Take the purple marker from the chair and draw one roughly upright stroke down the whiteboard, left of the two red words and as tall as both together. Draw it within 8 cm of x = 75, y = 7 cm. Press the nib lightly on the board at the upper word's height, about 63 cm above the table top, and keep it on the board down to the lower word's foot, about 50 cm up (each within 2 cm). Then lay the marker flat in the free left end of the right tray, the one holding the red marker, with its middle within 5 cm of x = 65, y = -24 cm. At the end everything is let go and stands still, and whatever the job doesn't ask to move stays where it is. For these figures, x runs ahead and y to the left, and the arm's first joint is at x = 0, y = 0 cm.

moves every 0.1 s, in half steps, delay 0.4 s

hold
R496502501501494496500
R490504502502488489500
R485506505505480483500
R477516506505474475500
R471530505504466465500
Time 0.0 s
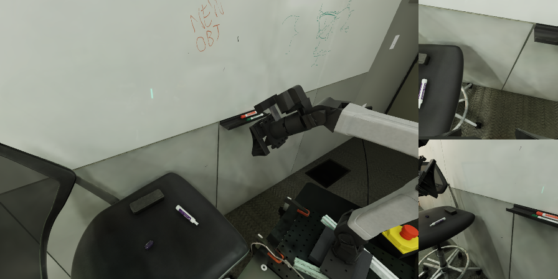C535 R544608391449566555571497570074

R466534504505458458500
R461534507508450456500
R453532509512444455500
R447536508512436453500
R442542507513430451500
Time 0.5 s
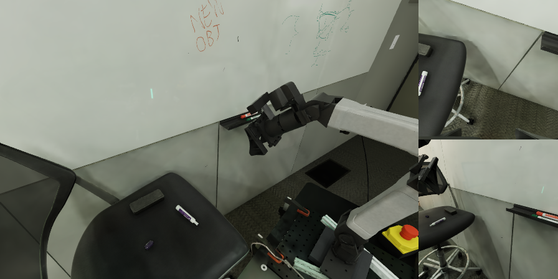C535 R540607392450571549558486580074

R438546505513426449500
R433550502513420449500
R427554499513416451500
R424560496514412453500
R421564490512408453500
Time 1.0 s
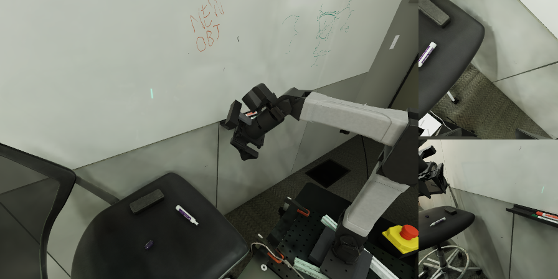C535 R530611393455582535517469594074

R417570483510406453500
R417574479508404456500
R418580473506404458500
R420584466503404461500
R424586461501406461500
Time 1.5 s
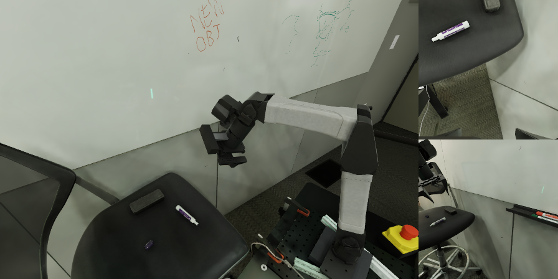C535 R514620391467592520457467584074

R429588456499410464500
R432590454498414468500
R442590450496418470500
R450588450495422472500
R458584451495430474500
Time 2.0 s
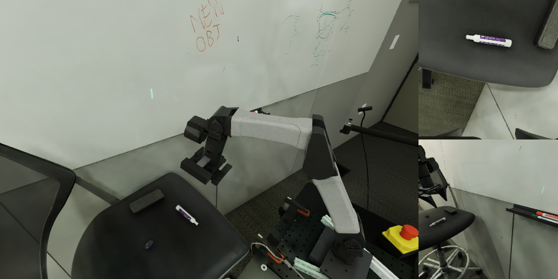C535 R499632384483598507412482544074

R465580454494436477500
R474574456494444479500
R481568463492454481500
R488560470493464483500
R494552477493476485500
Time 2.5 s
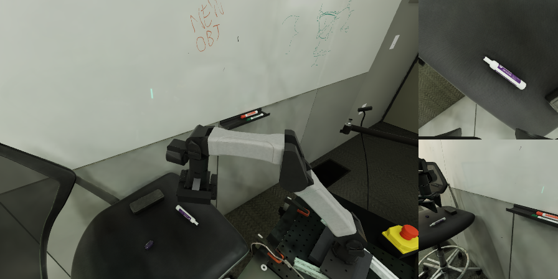C535 R489644375496600500400496500074

R499544484496484489500
R502538487496490491500
R506538489496494489500
R506538489496496489500
R506538489496496491500
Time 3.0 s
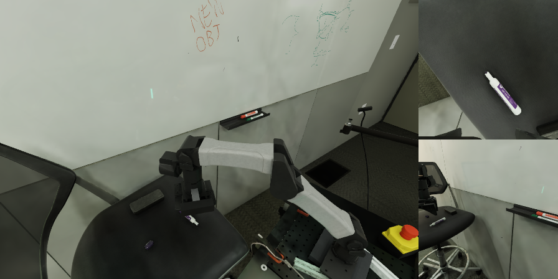C535 R485648370501600498402501479074

R506534491496498491500
R509524492497498492500
R508518497497500494500
R506510499
R506506499
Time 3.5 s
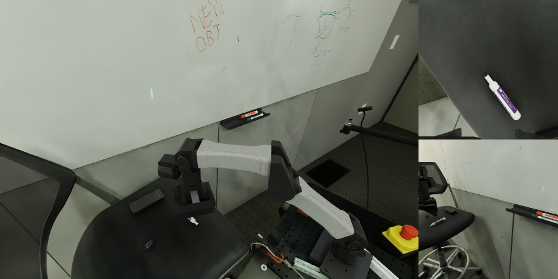C535 R485651369503600498403502477074

R506506499
R504506499
R504504501
hold
hold
R491516494500500498487
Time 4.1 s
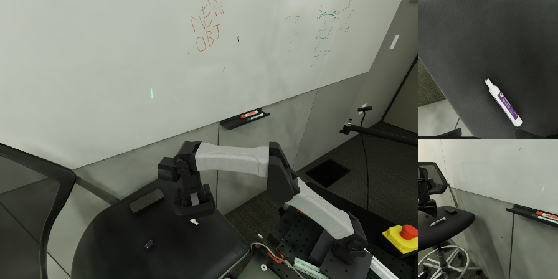C535 R485653369505600496403504477074

R479534488500498498487
R469546485
R465538486
R464518490503498508500
R465504498504500511500
R468500502504502511500
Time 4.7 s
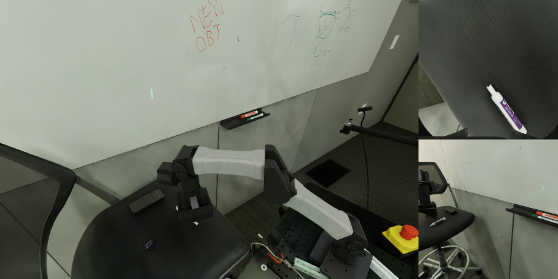C535 R485660367510599495403509475063

R472502503504502509500
R478500502503502508500
R478500502503502508500
R476496502504502509500
R474494503504502511500
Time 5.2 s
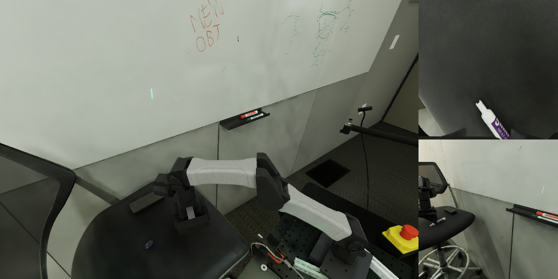C535 R483666366511599495404509474061

R476496502504502509500
R482500501503502508500
R486500501503502506500
R488498502503502506500
R494496501
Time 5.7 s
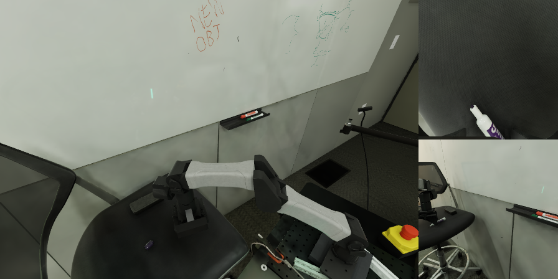C535 R481669366509599495404508474061

R494498501
R496496501
R496496501
R496496501
R496496501
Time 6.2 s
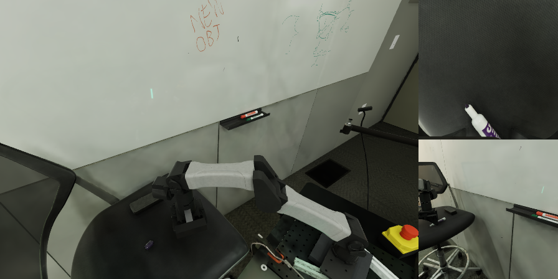C535 R480669366508600496404507474061

R496496499
R496496499
R496496501
R496496501
R496496501
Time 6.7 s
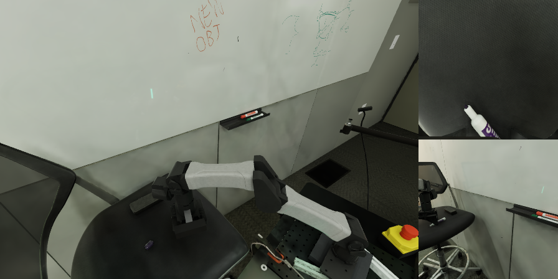C535 R480669366508600496403507475061

R498496498498500500460
R498496500498500500460
R502496502500500500460
R498496502500500500476
R500496502500500500485
R498496502500500500485
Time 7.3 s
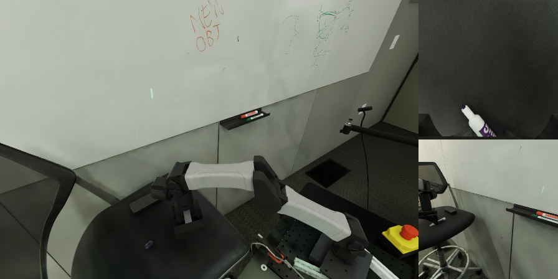C535 R480669366507600496403506475024

R498498502500500500485
R494486501501506504490
R494480499501512508490
R497476494501524508490
R500470490502534510490
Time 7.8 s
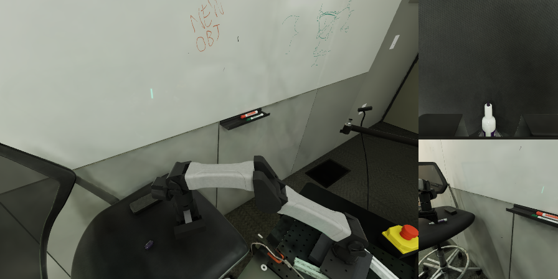C535 R479669366507600496403506475016

R501466482502546510490
R502462477502552512490
R501458473501556514490
R503456475501560514490
R508456476501562514490
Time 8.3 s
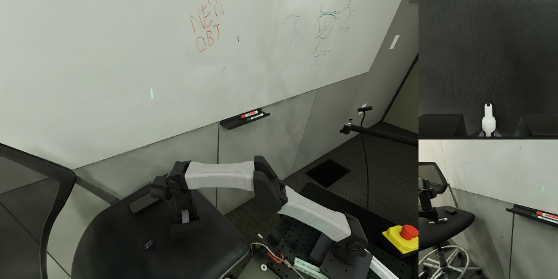C535 R479669366504600497401504487016

R506456479503562514490
R508458476502562512490
R508460476502562512490
R506462479503564514490
R509464480504564511490
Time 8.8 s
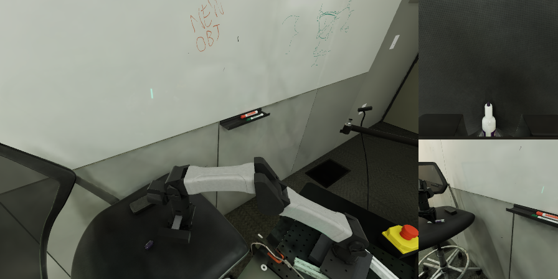C535 R479668362498600498402498521016

R513466481504564509490
R511466482504564511490
R509472482504562511490
R513474481505562507490
R511478482505558507490
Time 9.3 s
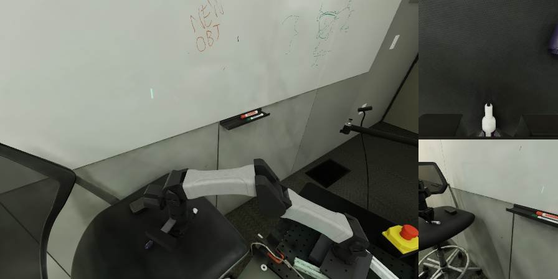C535 R480669357495600500416496554016

R509484480503554508490
R509490482503542504490
R510498486502532502490
R506498489502520502490
R506496489500514500490
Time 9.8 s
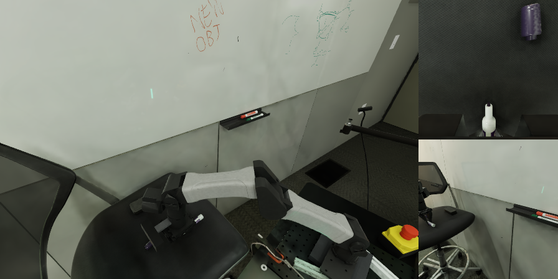C535 R481669354493600505439492579016

R504498491500508500525
R504498491500506500525
R504498489500504500523
R509500482495504497500
R510502480493502497500
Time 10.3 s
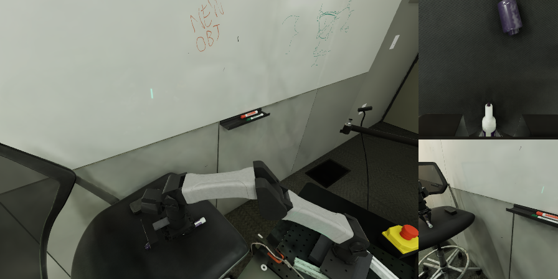C535 R482669354493599507450490586017

R507502482494502499500
R507502482494500499500
R506484489493498505500
R505468495490498514500
R513458502485498527500
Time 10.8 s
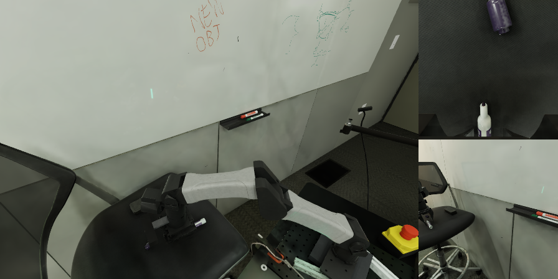C535 R482669355492599510451487586040

R515446516483496538500
R521442525479496542500
R524440542480496544500
R526446550480496546500
R527452546480494546500
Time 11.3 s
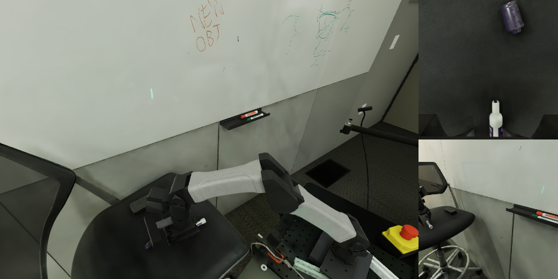C535 R484668350482598501452491587039

R528458540480492546500
R529462535480490546500
R529466535480490546500
R527466536480490546500
R527468534480492548500
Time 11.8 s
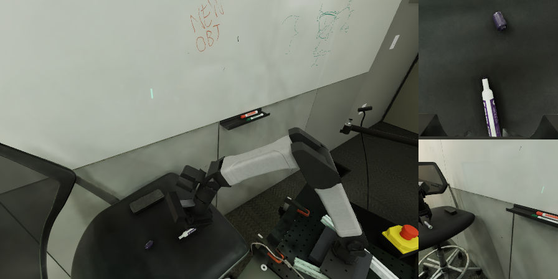C535 R491663355454587483456494590039

R526470532479492549500
R528472529479492549500
R528474529478492547500
R527476527478492547500
R525478524478494547500
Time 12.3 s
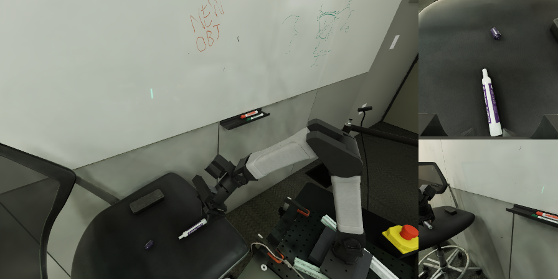C535 R498662359431565467456499590039

R517484517483496532500
R520506510480496522500
R517520513480498522500
R517524515482502513500
R516528511480504504500
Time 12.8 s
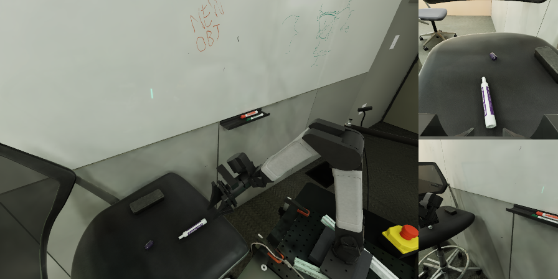C535 R502658363417533456452497588039

R502522510488504502500
R495522515491506504500
R495526515492508503500
R497524517494510499500
R501520518495510495500
